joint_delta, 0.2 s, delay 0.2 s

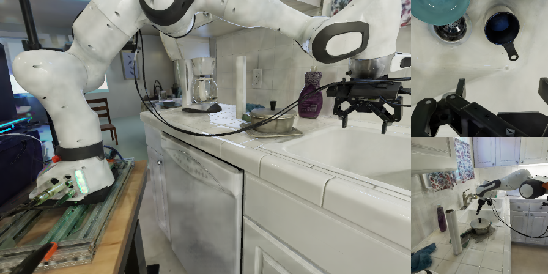R joints -11 49 -2 -66 19 129 -52, 819 -124 36, 29 18 -94, -52 86 0, 83. Camera 285 -617 198, 13 95 -28, 99 -15 -3

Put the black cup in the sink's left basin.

R502477497455503513499500
